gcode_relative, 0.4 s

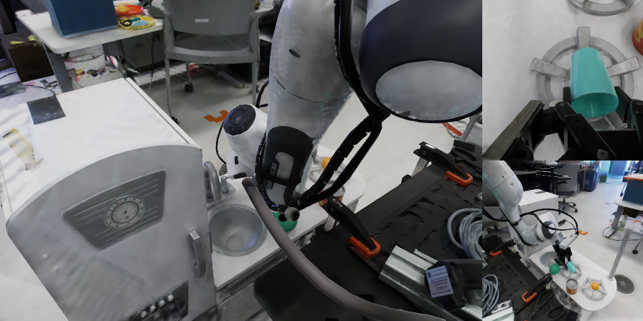R 603 25 54, 12 -48 -87, -97 -25 0, 48. Camera 124 463 685, 65 -41 -64, -54 -84 0

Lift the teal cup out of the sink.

G91 G1 X-0.3 Y2.0 Z-4.9 A0.0 B0.0 C0.0 S8.2
